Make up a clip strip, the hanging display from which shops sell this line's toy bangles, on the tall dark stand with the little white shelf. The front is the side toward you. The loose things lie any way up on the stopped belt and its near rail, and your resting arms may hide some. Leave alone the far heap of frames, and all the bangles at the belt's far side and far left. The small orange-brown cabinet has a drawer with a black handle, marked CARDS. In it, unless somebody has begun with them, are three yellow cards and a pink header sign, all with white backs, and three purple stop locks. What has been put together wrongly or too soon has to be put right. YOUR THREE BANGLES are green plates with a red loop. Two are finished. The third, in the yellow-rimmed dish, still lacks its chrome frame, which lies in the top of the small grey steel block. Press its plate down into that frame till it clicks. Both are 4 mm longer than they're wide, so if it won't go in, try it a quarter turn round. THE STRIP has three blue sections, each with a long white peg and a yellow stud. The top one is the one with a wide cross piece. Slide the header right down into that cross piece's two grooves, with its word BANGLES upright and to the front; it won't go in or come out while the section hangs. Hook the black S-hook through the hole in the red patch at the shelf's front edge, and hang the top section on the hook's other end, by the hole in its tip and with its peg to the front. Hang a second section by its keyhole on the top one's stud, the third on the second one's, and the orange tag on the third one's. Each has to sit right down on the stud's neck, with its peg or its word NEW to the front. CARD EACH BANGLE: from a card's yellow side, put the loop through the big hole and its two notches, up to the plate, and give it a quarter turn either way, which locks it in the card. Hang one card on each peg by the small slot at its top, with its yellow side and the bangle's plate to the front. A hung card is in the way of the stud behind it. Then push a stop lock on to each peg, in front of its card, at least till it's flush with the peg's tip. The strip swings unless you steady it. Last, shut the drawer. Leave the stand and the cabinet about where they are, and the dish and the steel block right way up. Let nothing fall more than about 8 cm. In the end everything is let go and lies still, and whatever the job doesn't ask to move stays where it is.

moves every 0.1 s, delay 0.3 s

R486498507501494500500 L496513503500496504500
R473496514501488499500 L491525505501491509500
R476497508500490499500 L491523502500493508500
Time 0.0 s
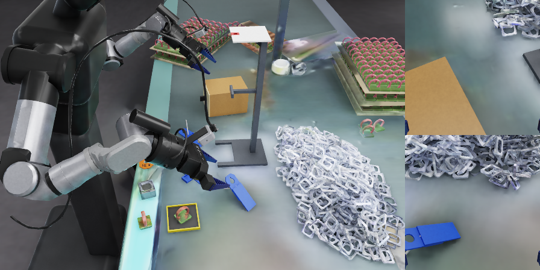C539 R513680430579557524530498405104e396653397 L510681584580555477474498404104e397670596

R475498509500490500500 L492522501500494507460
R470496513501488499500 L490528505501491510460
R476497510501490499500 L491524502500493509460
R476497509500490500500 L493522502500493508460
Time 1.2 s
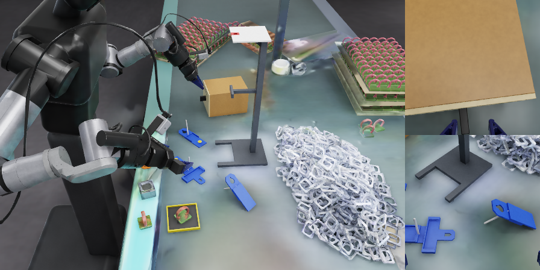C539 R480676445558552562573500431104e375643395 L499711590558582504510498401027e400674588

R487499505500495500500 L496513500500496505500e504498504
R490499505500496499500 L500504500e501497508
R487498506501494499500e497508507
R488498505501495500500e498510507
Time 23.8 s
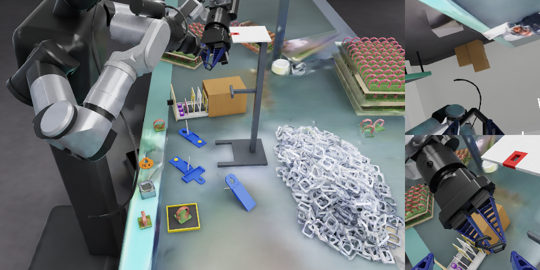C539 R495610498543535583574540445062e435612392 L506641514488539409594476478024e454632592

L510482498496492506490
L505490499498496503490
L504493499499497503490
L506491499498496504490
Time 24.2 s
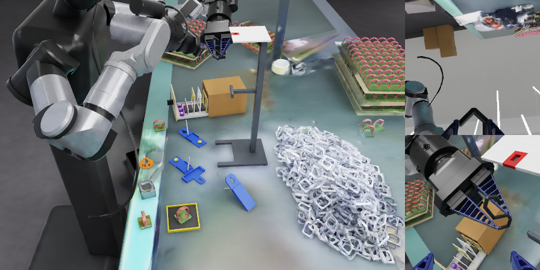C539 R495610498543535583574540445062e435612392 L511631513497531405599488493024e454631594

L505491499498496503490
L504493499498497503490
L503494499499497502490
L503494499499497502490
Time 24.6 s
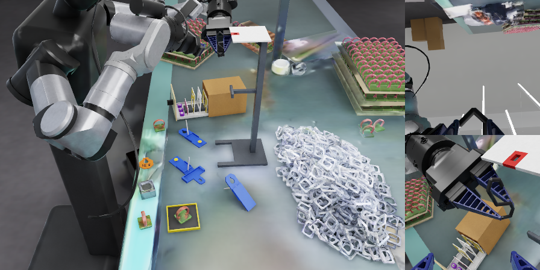C539 R495610498543535583574540445062e435612392 L513628513501529404600493499024e453631595

L503495500499498502490
L504495500499498502490
L503495500499498502490
L502497500
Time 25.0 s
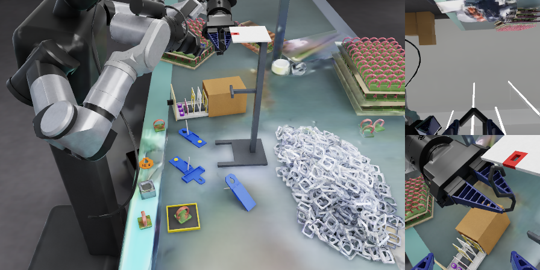C539 R495610498543535583574540445062e435612392 L514626513503528404600497502024e453631595

L501499500
L500499500
hold
hold
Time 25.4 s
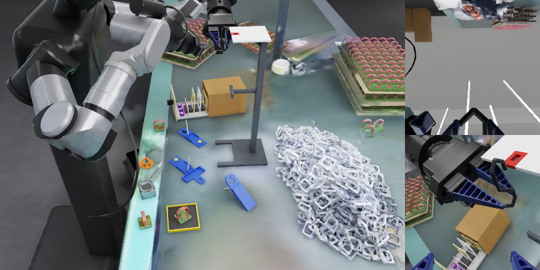C539 R495610498543535583574540445062e435612392 L515625513504527404600499504024e453630595

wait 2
L505500501
L509501502499500499490
L509502501
L507502501
L506501501
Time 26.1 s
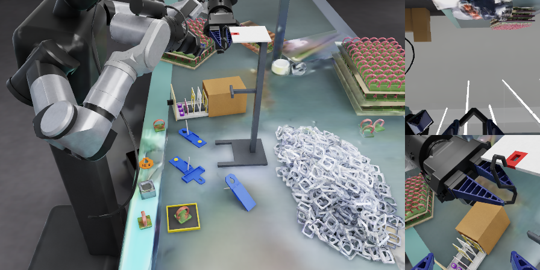C539 R495610498543535583574540445062e435612392 L517624514505526404600498504024e454629594

L503502500
L503502499499500500490
L504502499
L505501500
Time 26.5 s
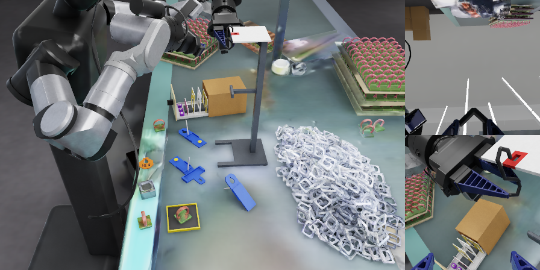C539 R495610498543535583574540445062e435612392 L520624515505526403600498505024e455628592

L504501500
L502502499
L500502499
L499502499
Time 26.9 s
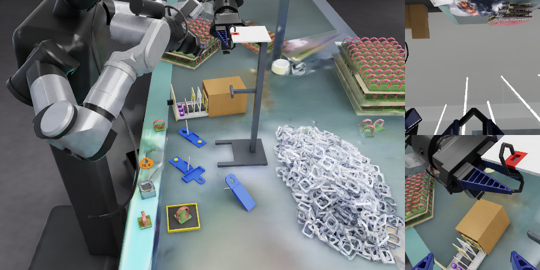C539 R495610498543535583574540445062e435612392 L522625515505524403600498505024e456627591

L499502498
L499502498
L499501499
hold
hold
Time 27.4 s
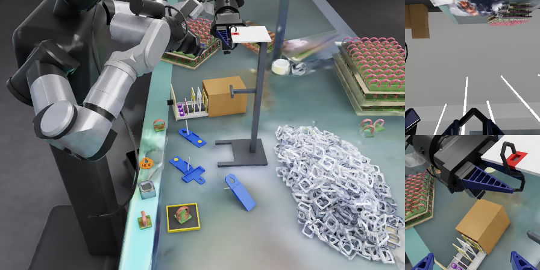C539 R495610498543535583574540445062e435612392 L522625515505525403600498505024e457627591

L499502500
L499503500
L500505500
L500505500
L500506500
L501506500
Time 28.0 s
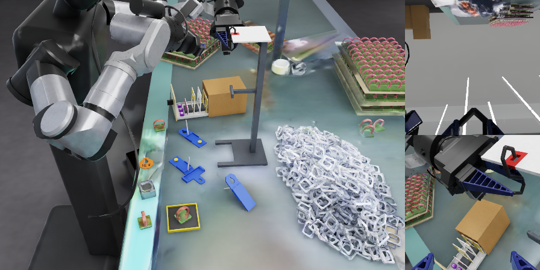C539 R495610498543535583574540445062e435612392 L522626515505525403600498504024e456628591

L501506500
L501506500
L500504500
hold
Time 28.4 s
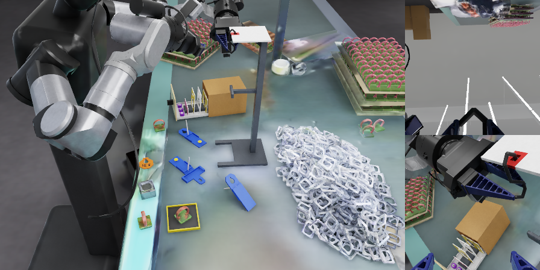C539 R495610498543535583574540445062e435612392 L521628515505525403600497504024e456629591

hold
hold
hold
L501499500499500499514
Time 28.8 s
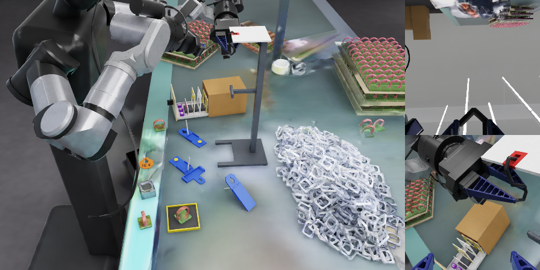C539 R495610498543535583574540445062e435612392 L521629515505525403600497504024e456629591

L501499500500500499512
L500500500500500500508
hold
hold
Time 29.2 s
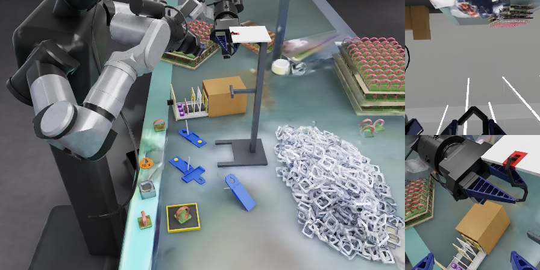C539 R495610498543535583574540445062e435612392 L522629515505525403600497504034e456629591

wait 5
R498515499499504505500 L500497512
R497530499497509510500 L499494524
R496530500496507509500 L501492523
R495528500497506509500 L497502521503502498500
R496533499497509511500 L492510524506504495500
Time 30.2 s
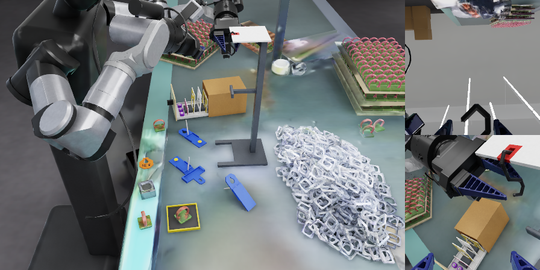C539 R495616498546540579566545440062e435612391 L521628519504525403600497504034e456628592

R496528499496507508500 L495510521505503496500
R495528500496507508500 L493516516507505495500
R496533499496509511500 L489525516510507493500
R494528501497506509500 L491520514508506495500
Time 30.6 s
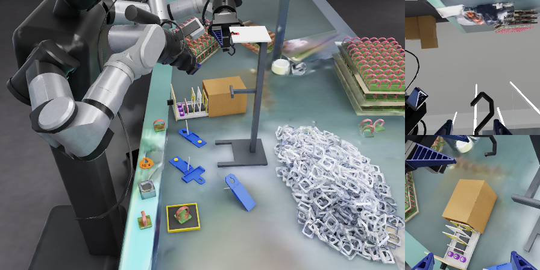C539 R493628498548550573553550431062e435611392 L519631528502530405600492499034e455625594

R495527501497507509500 L491520514508506495500
R495533500496509511500 L489524516510508493500
R495528500497506508500 L491521514509506494500
R495528500497506508500 L491520514508506494540e496495509
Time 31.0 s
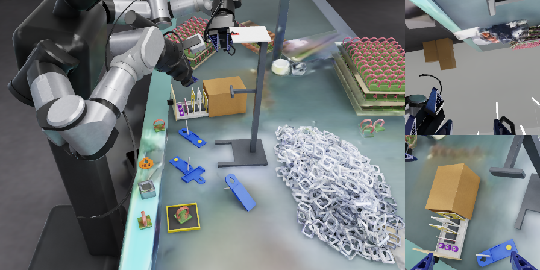C539 R492640497549560564535553423062e438612394 L514640534496542409598483488034e455623595

R495534499497509511500 L488525517510508493540e494495511
R495527501497507509500 L490523515510506495540
R496527500497507509500 L490521513509506494526
R496532500497509511500 L488525517510508492513
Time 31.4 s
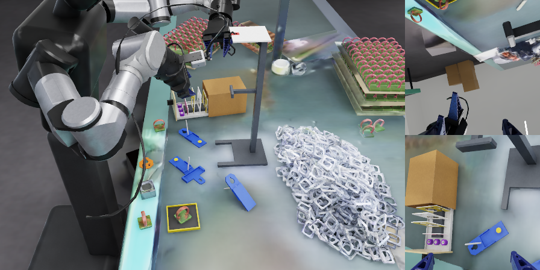C539 R490653497546570555518553417062e443616397 L510650540491555417594476474067e454622597

R496528500497507510500 L490521514508506494500
R496527500497507509500 L490521514508506495500
R497533499496509511500 L488526517510508493500e490495514
R496528499497507509500 L490521514509506494500e491494514
